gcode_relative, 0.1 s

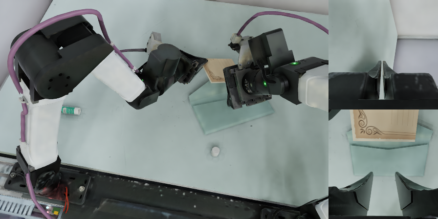R 289 -126 80, 47 30 -83, 49 -87 -4, 46. L 397 -17 81, 88 -38 -30, 18 -31 93, 2. Camera -126 -5 689, 49 9 -87, 18 -98 0

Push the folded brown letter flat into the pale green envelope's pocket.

T1 G91 G1 X0.0 Y-0.1 Z0.3 A0.0 B0.2 C0.0 S46.4
T2 G91 G1 X0.0 Y0.0 Z0.0 A0.0 B0.0 C0.0 S0.1
